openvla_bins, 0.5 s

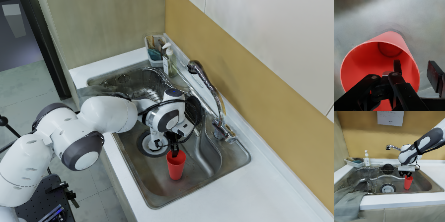R 33 190 1317, 1 76 65, -9 -64 76, 37. Camera 1059, 1 -66 -75

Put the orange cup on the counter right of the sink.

128 127 127 127 128 128 0
